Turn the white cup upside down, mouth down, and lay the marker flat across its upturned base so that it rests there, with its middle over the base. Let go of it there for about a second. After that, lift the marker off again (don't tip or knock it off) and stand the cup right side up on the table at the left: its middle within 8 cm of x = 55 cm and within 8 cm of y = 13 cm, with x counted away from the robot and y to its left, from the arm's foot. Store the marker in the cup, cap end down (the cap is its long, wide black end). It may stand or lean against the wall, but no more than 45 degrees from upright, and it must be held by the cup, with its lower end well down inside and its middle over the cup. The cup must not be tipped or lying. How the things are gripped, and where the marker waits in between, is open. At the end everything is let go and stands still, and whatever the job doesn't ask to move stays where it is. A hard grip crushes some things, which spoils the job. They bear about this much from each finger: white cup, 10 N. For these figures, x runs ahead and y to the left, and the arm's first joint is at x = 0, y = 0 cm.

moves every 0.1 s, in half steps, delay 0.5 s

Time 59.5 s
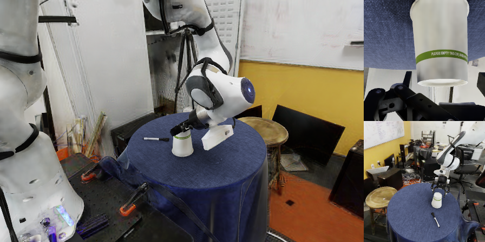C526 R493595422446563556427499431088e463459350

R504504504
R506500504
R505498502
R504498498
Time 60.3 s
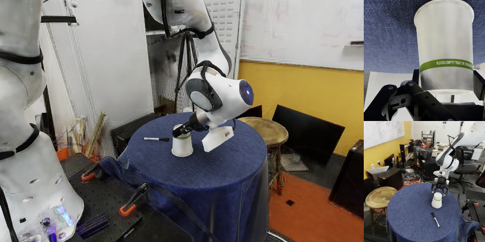C526 R494597422448565556427500432070e464460350

R502510504
R502516504
R501520502e520514490
R501522502e522516489
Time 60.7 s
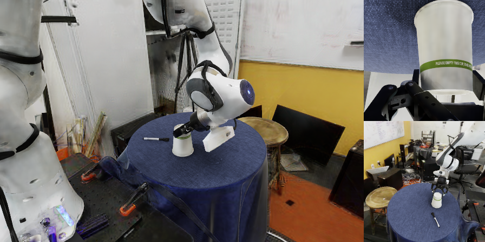C526 R494598422448565556427500432070e464461351

R500522500
R499522498
R498522496
R497526495
R497524495
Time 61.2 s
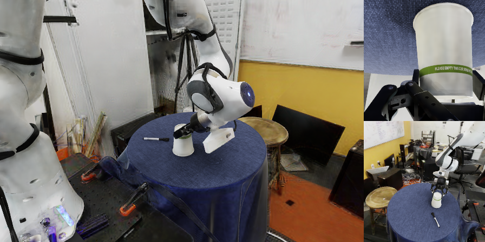C526 R494600423448565556426500432070e465462351

R497524495
R497524495
R497522495
R497522495
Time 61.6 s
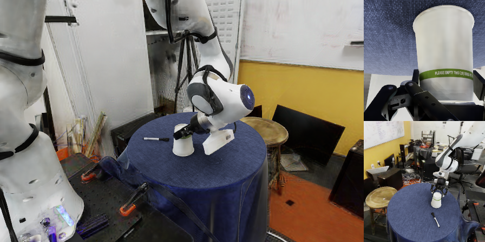C526 R494600423448564557426500433070e467462350

R497522495
R497522495
R497522495
R497522495
R497522495
R497522495
R497522495
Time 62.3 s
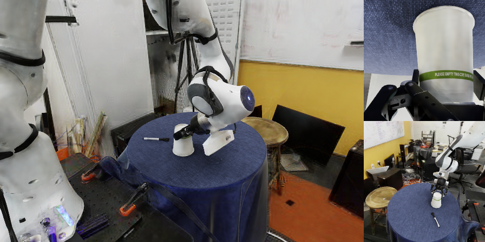C526 R494601423448563557426500433070e467463350

R497520495
R497516495
R497510495
R498498496496498496500
R498484496493498495500
R499474498485498487500
R497462499476500478500
R493456499464500469500
R481450498455500462500
R474450493450500458500
R472450489447502455500
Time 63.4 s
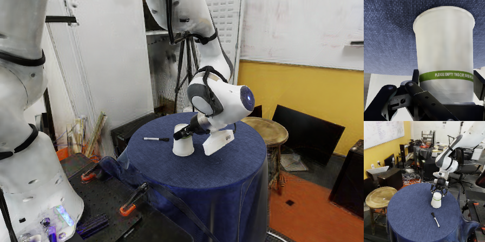C526 R495601423449565556427501432070e465462350

R474456484447504452500
R477460480447504452500
R482466478450506453500
R486472476450506453500
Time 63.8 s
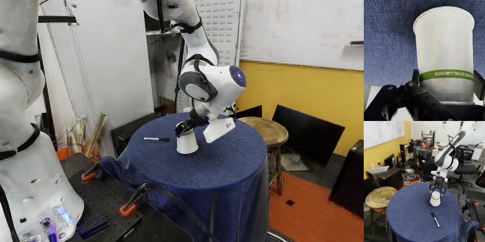C526 R497598425460581543427501431070e457457353

R493478477452508452500
R497482479454508452500
R501488484454508452500
R504494485454508452500
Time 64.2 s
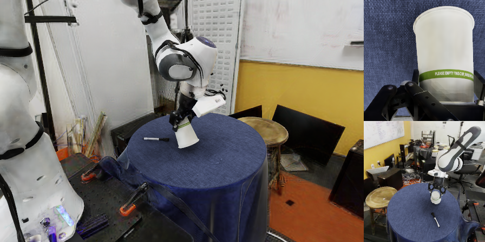C526 R494594426481597518429499430070e445451357

R508502485452510452500
R517512489451510451500
R522530491451510451500
R523542493450508449500
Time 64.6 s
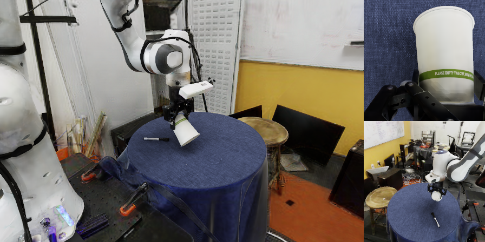C526 R493594426505600494429499429070e440450360

R525546492454508452500
R524546495457508454500
R523532493468508462500
R521518492478506469500
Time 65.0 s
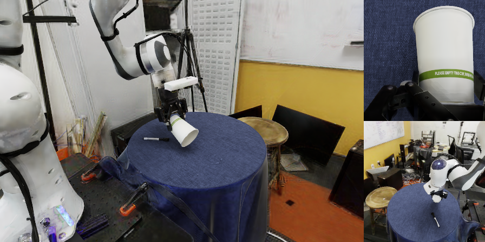C526 R491596424527592471429499429070e438453368

R523500493487506478500
R523484493494506483500
R524476495497506486500
R521472494498504487500
